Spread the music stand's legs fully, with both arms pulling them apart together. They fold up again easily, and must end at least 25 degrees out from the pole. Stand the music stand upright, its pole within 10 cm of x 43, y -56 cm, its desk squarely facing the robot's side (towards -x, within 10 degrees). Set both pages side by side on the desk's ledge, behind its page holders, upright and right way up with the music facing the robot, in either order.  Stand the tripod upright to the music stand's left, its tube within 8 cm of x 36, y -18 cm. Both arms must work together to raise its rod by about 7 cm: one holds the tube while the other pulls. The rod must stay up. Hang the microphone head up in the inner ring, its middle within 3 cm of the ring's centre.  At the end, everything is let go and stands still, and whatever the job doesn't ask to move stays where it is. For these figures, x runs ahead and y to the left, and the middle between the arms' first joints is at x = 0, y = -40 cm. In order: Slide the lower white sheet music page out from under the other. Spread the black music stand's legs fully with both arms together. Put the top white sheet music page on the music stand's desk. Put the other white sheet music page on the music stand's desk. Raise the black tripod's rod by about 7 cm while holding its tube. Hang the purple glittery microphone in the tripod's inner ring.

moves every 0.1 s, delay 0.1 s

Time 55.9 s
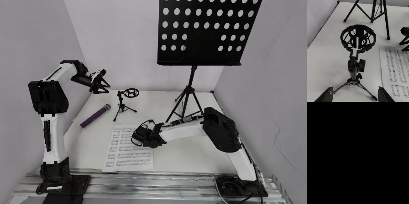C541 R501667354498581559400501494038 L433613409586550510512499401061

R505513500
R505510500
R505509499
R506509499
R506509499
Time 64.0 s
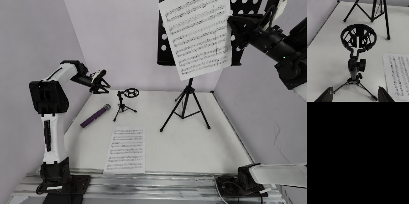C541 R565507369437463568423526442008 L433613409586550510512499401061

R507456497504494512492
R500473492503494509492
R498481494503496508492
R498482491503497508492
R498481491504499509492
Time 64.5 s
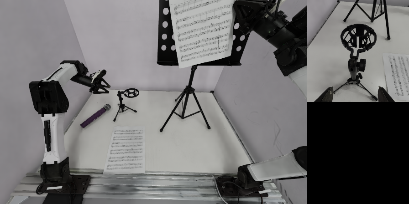C541 R567502376440460569421513440008 L433613409586550510512499401061

R497484493504499508492
R496485491505499506492
R498487492505499505492
R498488492504499505492
R497488492504499505492
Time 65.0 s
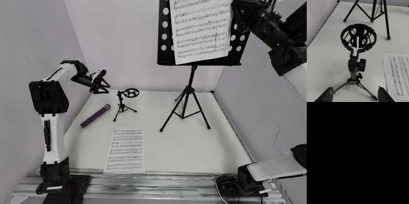C541 R567502379444458571420508441008 L433613409586550510512499401061

R496489493504498505492
R496489492504498505492
R497488490505498504492
R497486487505498502492
R497484484506498502492
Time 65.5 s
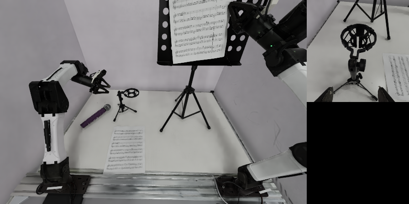C541 R566504382446457573419503441008 L433613409586550510512499401061

R497484483506498501492
R497484482506497501492
R497484482507497501492
R497484482507497501492
R497484482507497501492
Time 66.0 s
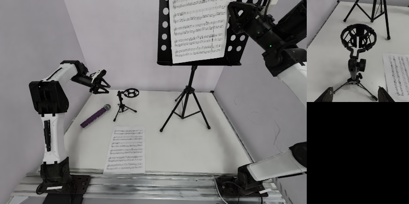C541 R566504382446457573419503442008 L433613409586550510512499401061

R497484482506497501492
R497485483506497500492
R497485483506497500492
R497485483506497500492
R497485483506497500492
R497485483506497500492
R497485483506497500492
R497486483506497500492
R498487484505498500492
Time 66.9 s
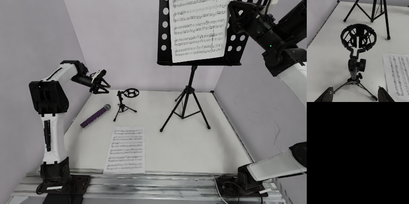C541 R566503381446456571419504441008 L433613409586550510512499401061

R499488486504499501492
R500490488504499501492
R501490488504499500492
R502490489503500500492
R502491490
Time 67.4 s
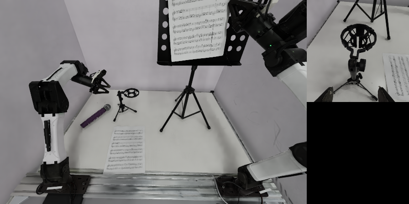C541 R565502380445455570420504440008 L433613409586550510512499401061

R502492490
R502493491
R502495492
R502495492
R502497498502500501492
R502500503503501502492
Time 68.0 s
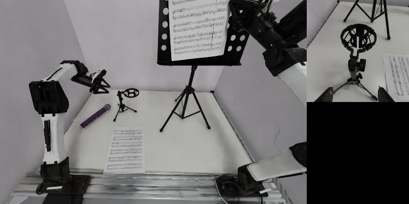C541 R565501380445454570420505440008 L433613409586550510512499401061

R503503511503501503492
R503510520502502504492
R502516528501502504492
R502520534500503505492
R505519534500504505492
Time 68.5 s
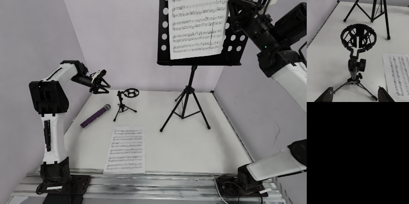C541 R564503384446449567421505440008 L433613409586550510512499401061

R507515530501504506492
R512511523501504505492
R517508518501504505492
R523506514500504504492
R526506511499504503492
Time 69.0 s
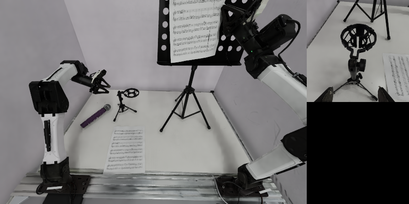C541 R566506391450445567419503441008 L433613409586550510512499401061

R526507510498503501492
R524510509497502500492
R522510507
R521510506
R521508504
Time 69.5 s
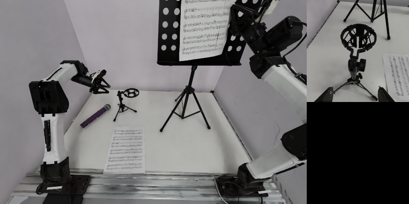C541 R576506393453444569417502445008 L433613409586550510512499401061

R522507503498500500492
R522508503
R521509504497500500492
R522508503496501500492
R524508503496501500492
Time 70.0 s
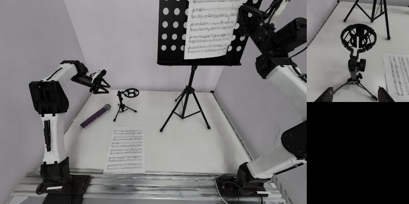C541 R584506393454444569416502446008 L433613409586550510512499401061

R527509503495502500492
R529509503495503501492
R529510503495504501492
R528509502495504501492
R529509500495504501492
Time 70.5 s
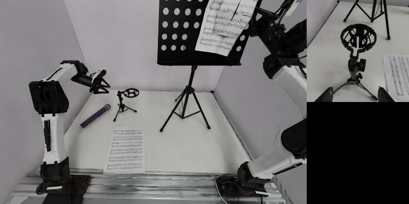C541 R595507394458446573414499450008 L433613409586550510512499401061

R528507499495504501492
R520507499495502501492
R517507498495502501492
R515507499495502501492
R516507499495503501492
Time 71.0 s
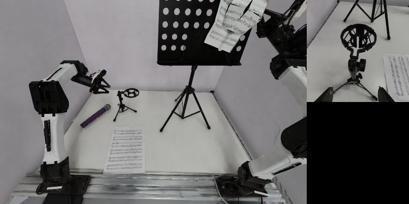C541 R603508394461448576412498453008 L433613409586550510512499401061

R513507499496502502492
R511509499495502502492
R510511499495502502492
R511512498495503501492
R509510498495503501492
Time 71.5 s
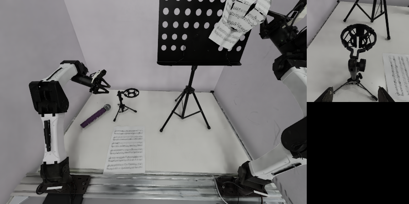C541 R606510394463449578411496455008 L433613409586550510512499401061

R508510498495503501492
R508512498495504502492
R508512500495503502492
R508510501495503501492
R508507501496503501492
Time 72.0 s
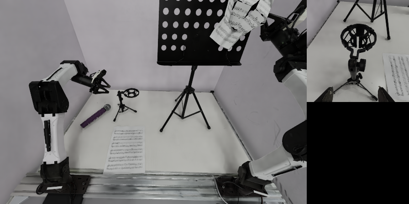C541 R607511393464450579411495456008 L433613409586550510512499401061

R507507501496503501492
R506506501497503501492
R506506501497503501492
R506505500497503501492
R506505500497503501492
R506505500497503501492
R506505500497503501492
R506505500497503501492
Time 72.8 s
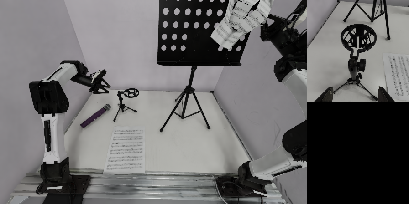C541 R607512394464451580410494456008 L433613409586550510512499401061

R506505500498503501492
R506505501498503501492
R506505501498503501492
R506504501498503500492
R506504501498503501492
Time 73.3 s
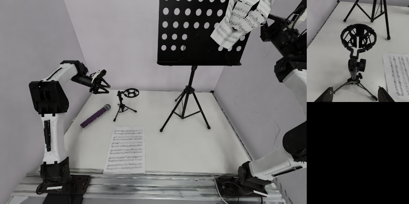C541 R607512393464452580410493456008 L433613409586550510512499401061

R506504501499503500492
R506504501499503500492
R506503500499503500492
R506503500499503500492
R506503500499503500492
R506503500
R506503500
R505503501
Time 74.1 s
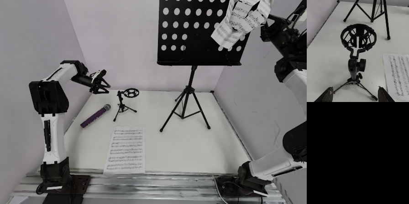C541 R608512393465452580410493457008 L433613409586550510512499401061

R503503501
R502502501
R502502501
R502501501
hold
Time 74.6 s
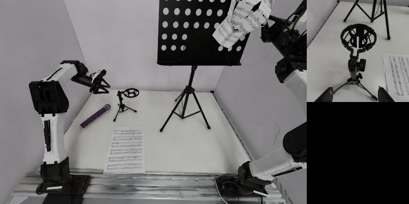C541 R608513393466453581410493458008 L433613409586550510512499401061

hold
R496495495500500499492
R491490490499500496492
R484482482500499493492
R476474475501497490492
R470468469502496488492
R467468467501495487492
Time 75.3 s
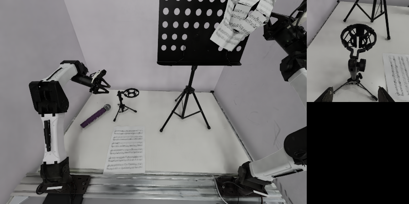C541 R606508389465455582409498459008 L433613409586550510512499401061

R465472469500494486492
R466476472498494486492
R467481475497494487492
R467484478496493487492
R465492486496493490492
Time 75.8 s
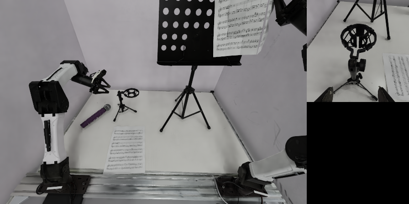C541 R595494375455458579411514457008 L433613409586550510512499401061

R464499494495493493492
R461513508495492499492
R462517515496494503492
R463519519498495506492
R467513516500497507492
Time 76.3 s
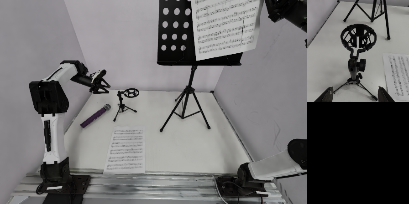C541 R578497374445463575417514446008 L433613409586550510512499401061

R478502508504500506492
R482495502506501506492
R485492499507501506492
R483493498507499506492
R485493498506499505492
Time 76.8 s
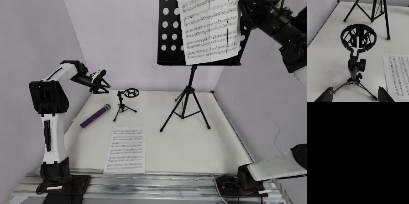C541 R569501377445461574418509444008 L433613409586550510512499401061

R489493499506499504492
R490493498505499504492
R490494498505499503492
R489495499504498503492
R488495498504498503492
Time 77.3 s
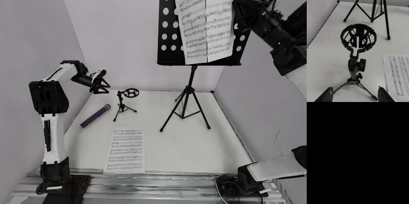C541 R566501378446458573418507444008 L433613409586550510512499401061

R489496499504498503492
R490497500504498502492
R493497500503499502492
R495495499503499502492
R495495499503498501492
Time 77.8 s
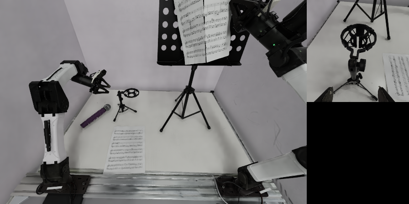C541 R564501378447456572418507444008 L433613409586550510512499401061

R495496499503498501492
R495496499503498501492
R495497499503498501492
R495497500502498501492
R495497500
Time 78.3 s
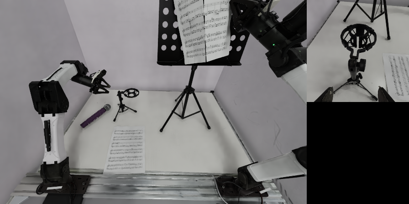C541 R564501378447455572418507444008 L433613409586550510512499401061

R495496499502498501492
R495496499502498501492
R495496499502498501492
R496496499
R497497500
R498499501
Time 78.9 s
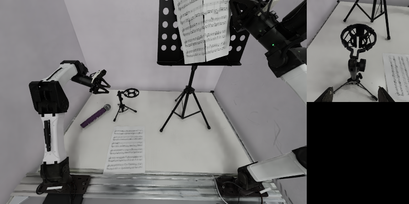C541 R564500377447454571418507443008 L433613409586550510512499401061

R498500502
R498500502
R498501503
R498501503
R498501503
R498501503
R498501503
R498501502
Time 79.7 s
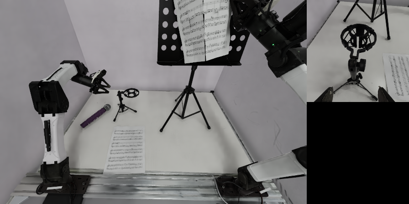C541 R563500377447453571418507443008 L433613409586550510512499401061

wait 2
R499498498
R499498498
R500500504
R500501510501500502492
R500502517502500503492
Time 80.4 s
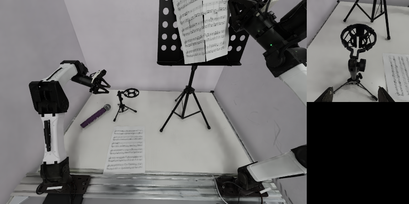C541 R563501379447453571418507443008 L433613409586550510512499401061

R501504523502500505492
R503505525502500506492
R503505526503500506492
R505505526502500506492
R508505526502501506492
